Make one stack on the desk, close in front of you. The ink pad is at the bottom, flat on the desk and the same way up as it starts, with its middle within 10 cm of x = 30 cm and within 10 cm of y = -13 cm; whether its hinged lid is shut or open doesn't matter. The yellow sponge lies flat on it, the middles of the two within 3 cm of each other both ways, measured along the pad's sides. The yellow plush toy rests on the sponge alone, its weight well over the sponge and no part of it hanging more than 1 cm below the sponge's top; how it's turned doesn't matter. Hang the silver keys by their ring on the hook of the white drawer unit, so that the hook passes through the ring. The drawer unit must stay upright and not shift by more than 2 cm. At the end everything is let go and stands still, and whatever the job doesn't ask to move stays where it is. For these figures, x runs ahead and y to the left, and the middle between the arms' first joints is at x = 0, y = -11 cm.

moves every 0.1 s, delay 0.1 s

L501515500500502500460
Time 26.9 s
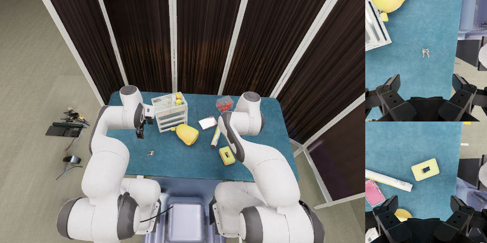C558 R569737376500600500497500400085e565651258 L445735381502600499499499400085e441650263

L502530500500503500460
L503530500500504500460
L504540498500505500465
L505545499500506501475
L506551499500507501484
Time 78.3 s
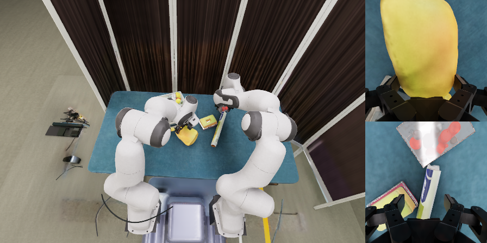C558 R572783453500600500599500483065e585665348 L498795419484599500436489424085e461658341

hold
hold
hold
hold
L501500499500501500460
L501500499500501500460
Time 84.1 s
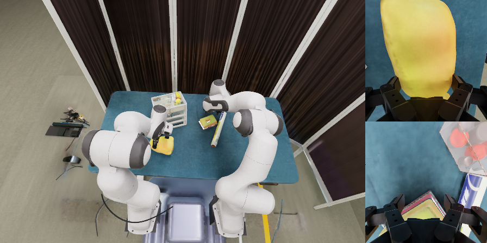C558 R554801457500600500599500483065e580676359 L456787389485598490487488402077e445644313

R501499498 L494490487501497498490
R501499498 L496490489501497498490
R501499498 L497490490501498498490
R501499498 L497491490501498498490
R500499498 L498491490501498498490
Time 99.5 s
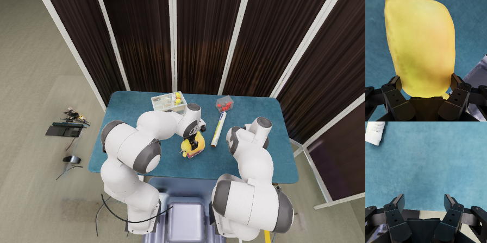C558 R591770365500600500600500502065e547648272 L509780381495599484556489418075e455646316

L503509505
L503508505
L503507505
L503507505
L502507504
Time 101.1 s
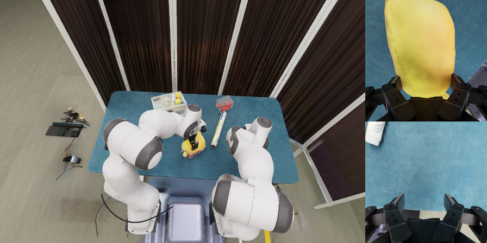C558 R591769366500600500600500502065e547648272 L510783383495599484555489417075e456646319

L500500499500501500510
L500500499500501500510
L500500499500500500505
hold
hold
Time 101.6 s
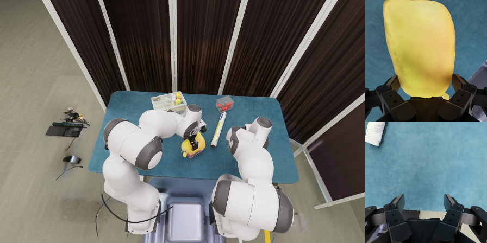C558 R591769366500600500600500502065e547648272 L510783382495599484555489417085e456646319

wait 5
L500496500
L500493501
L501487502
L500482502
L499471502
L498462501
L498455501
L498452502
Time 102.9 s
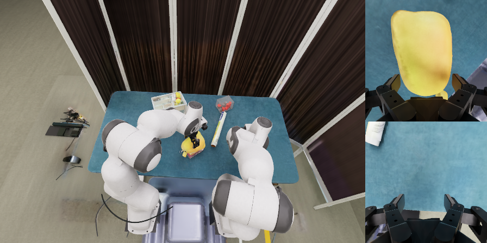C558 R591769366500600500600500502065e547648272 L511777385495599486555490417085e455646316

L497458500
L497465499
L496477497
L496487495497500499500
L496494495497499499500
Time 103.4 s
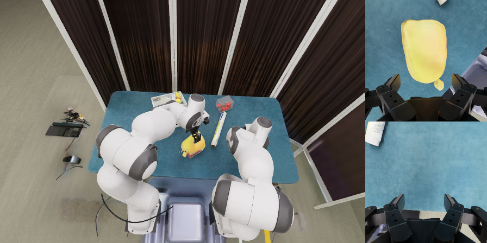C558 R591769366500600500600500502065e547648272 L512764387495599488554492416085e453644310

L495496494496499499500
L495496494496499499500
L496496495497499499500
L496496497
L497496499
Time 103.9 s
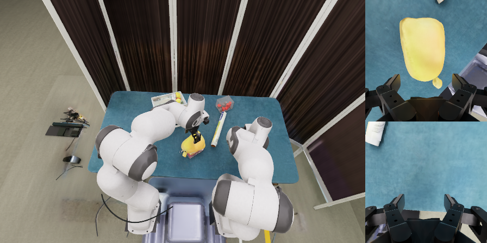C558 R591769366500600500600500502065e547648272 L512764386495599485555491417085e453644310

L497497499
L498498500
hold
hold
hold
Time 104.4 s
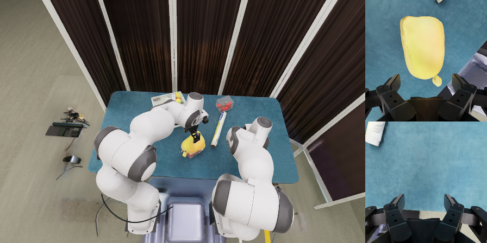C558 R591769366500600500600500502065e547648272 L511762386496599485555490417085e452644309

hold
hold
hold
hold
hold
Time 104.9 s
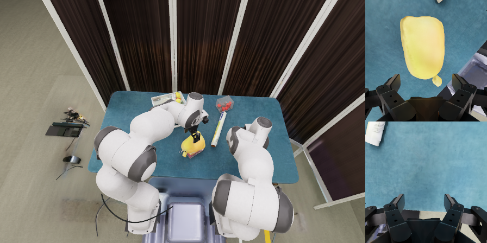C558 R591769366500600500600500502065e547648272 L511762386496599485555490417085e452644309

hold
hold
hold
hold
hold
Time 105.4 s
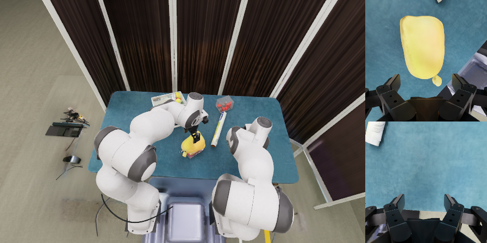C558 R591769366500600500600500502065e547648272 L511763385495599485555490417085e452644309

done
